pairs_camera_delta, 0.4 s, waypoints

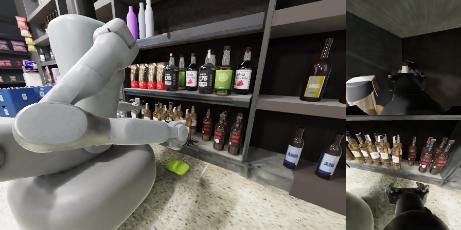R 89 174 771, 27 35 90, 95 6 -31, 97. L -330 -154 1501, 6 -28 96, 100 1 -6, 29. Camera 517, 0 -96 -29

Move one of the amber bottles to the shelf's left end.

L: position x=+1 y=+2 z=+0 rotation rx=-0.2 ry=+0.1 rz=+0.3 grip=+19
